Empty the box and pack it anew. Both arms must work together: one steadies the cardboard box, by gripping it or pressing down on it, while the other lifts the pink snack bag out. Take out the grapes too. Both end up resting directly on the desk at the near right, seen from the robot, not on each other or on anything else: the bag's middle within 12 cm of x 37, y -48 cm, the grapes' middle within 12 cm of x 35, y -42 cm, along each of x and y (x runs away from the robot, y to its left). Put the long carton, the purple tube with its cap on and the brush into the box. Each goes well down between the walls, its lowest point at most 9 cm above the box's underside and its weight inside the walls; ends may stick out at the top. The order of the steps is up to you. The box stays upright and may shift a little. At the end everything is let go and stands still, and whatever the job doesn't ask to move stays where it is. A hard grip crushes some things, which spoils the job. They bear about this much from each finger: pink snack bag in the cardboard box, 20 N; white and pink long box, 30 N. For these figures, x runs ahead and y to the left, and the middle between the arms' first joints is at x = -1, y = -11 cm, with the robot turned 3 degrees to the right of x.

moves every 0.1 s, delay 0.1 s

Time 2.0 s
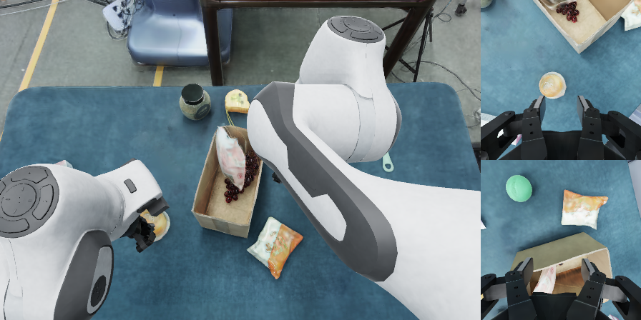C567 R518658313485598485451480415060e550557214 L450658286504598518564511424040e435557164

R475508528495508502500 L513508508502489497500
R484509521496504501500 L509507505501494498500
R487505519497504501500 L507505506502494498500
R484502520497507501500 L509505507502490497500
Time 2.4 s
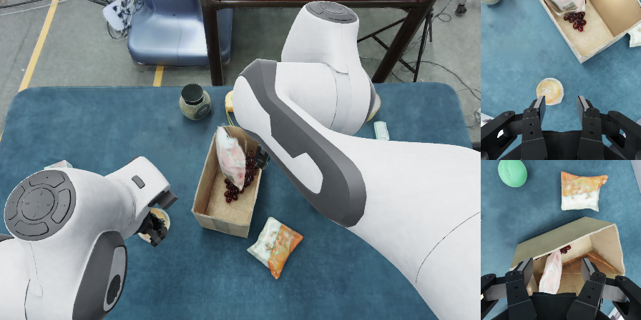C567 R512661321483597482445475420060e549562223 L453660288505598520572510431040e436556166

R476507528495508502500 L513509507502489497500
R484509520496505501500 L509507505501494498500
R486505519496505501500 L507504506502494498500
R483503520496507501500 L508505506502490497500
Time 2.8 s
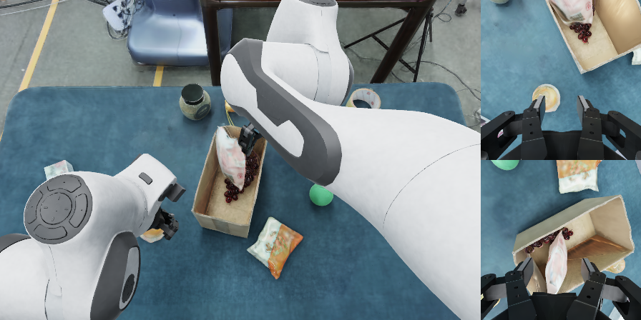C567 R505664329479595479438470427060e547568233 L456662290506597524580509441040e437556169

R476507528495507502500 L513508507503489496500
R485509520496504501500 L509507505501494497500
R496502507 L510507507502491496500
R502495499 L514509510502486495500
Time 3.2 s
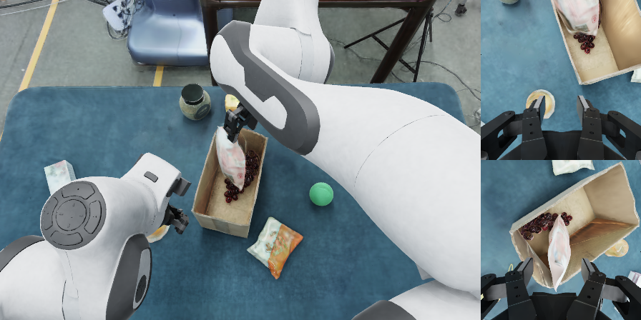C567 R498666337476594475434466433060e545574241 L460665293508596527588506453040e439555173

R501497498 L519512511503485494500
R500502499 L516511509502487495500
R500502500 L511506508502490496500
L506503504501495498500
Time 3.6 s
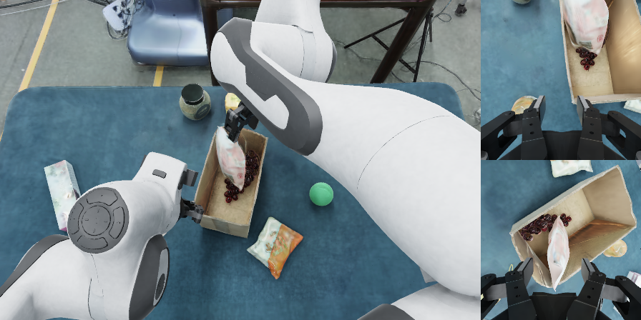C567 R498666336476594475434466433060e546573240 L466669296508594532596502471040e440554178

L506503504501496498500
L505503505501495497500
L508505505501495497500
L507505504501495497500
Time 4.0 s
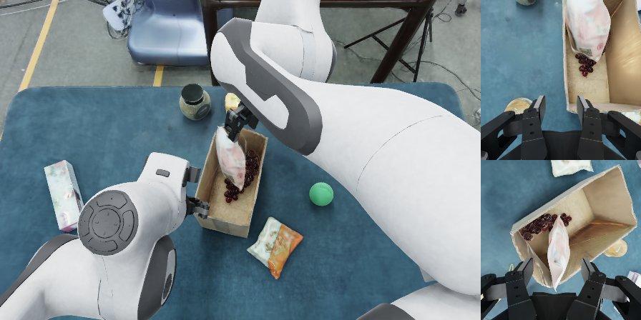C567 R498666336476594475434466433060e546573240 L469670298510593535597498478040e442554181

L506504504501495498500
L506503504501495498500
L504502503501497499500
L502501502
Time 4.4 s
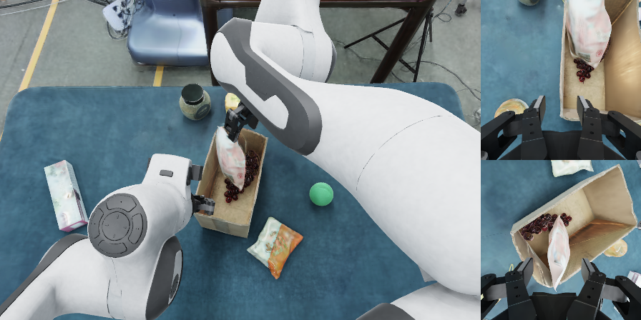C567 R498666336476594475434466433060e546573240 L471671299510593536598496483040e442554183

hold
hold
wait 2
R499503499500502500467 L500504502500500500490
R498506499500503500467 L501506502500500500490
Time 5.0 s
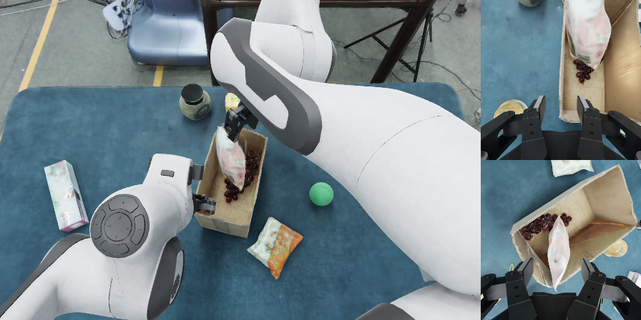C567 R498666336476594475433466434057e545573240 L471671299510593537598497483037e442554184

R498507499501503500471 L501507503500500499493
R498506498501503500479 L501506503
R498505498500504500488 L501506503
R498505497500504501500 L500505502
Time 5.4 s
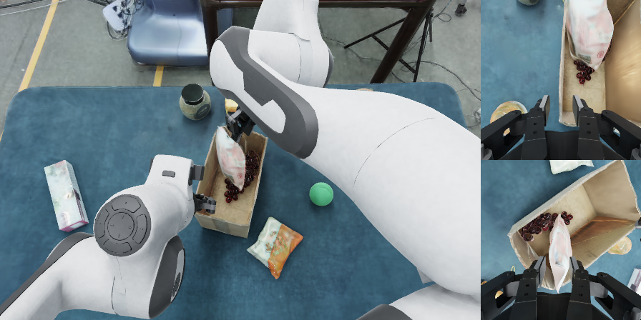C567 R498669336476594477430467437027e545573240 L471674300510593537598496483030e442554188

R498506498500503501500 L501505503
R498506498500503500500 L501506503
R498505498500503500500 L501506503
R497505498 L500506503
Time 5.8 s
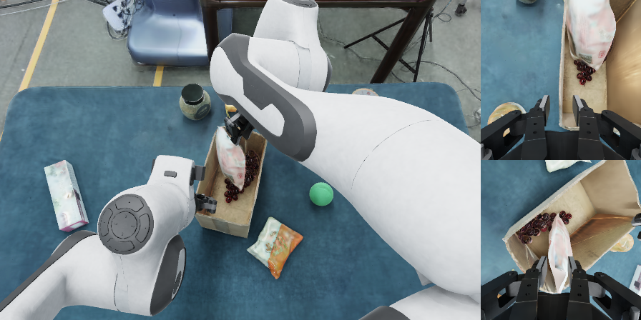C567 R497671336475594478427466440027e545573240 L471677301510593537598496483030e442554192

R498506498 L501505503
R499505498 L502506502
R498505498 L501506503
R498507498 L501506503
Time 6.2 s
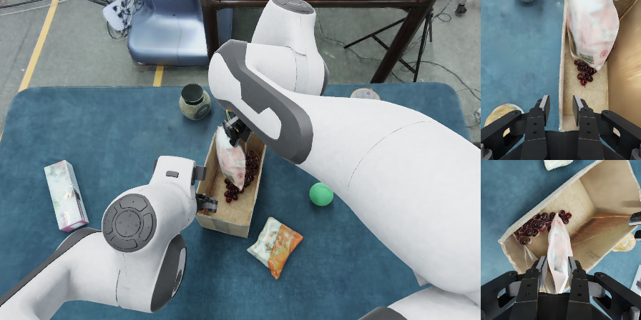C567 R496673335475594478427466440027e545573240 L471679302510593537598496483030e441554195

R498507499 L501505503
R498506499 L501506503
R498506498 L501506503
R497506498 L501506503
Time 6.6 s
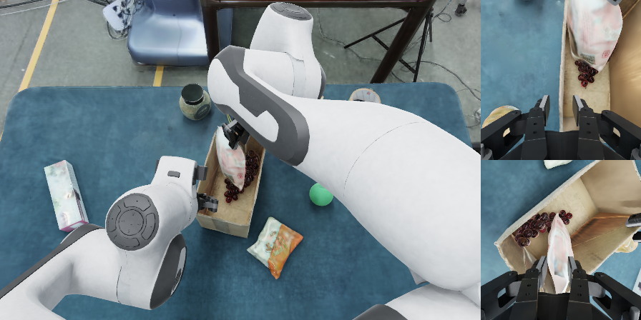C567 R496676334475594478427466440027e545574240 L472682303510593537598496483030e441554199

R497506498 L501506503
R498506499 L501506503
R499505499 L501505503
R498506498 L501503502
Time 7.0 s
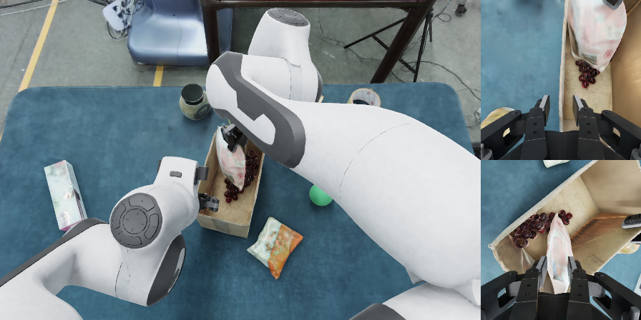C567 R495678334475594478427466440027e544574241 L472684304510592537598496483030e440554202

R497507498
R497506498
R498506499
R498506499
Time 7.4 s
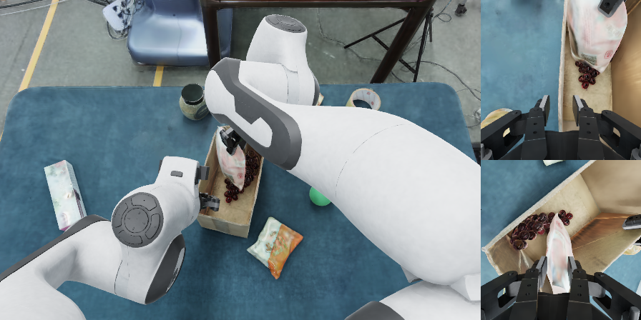C567 R494681333475594478427466440027e544574241 L472684304510592537598496483030e440554203

R498506498
R497507498
R497507498
R497507498
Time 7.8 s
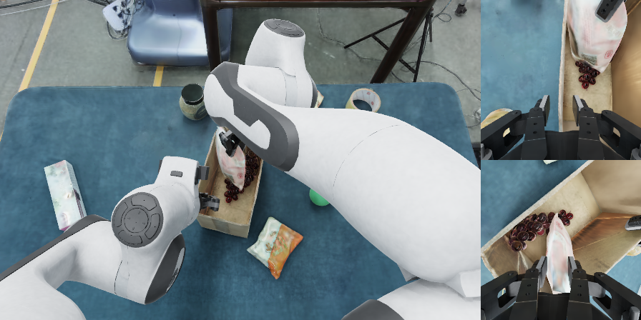C567 R494683333475594478427466440027e544575241 L472684304510592537598496483030e440554203

R498508498
R498509498
R497509498
R497510497
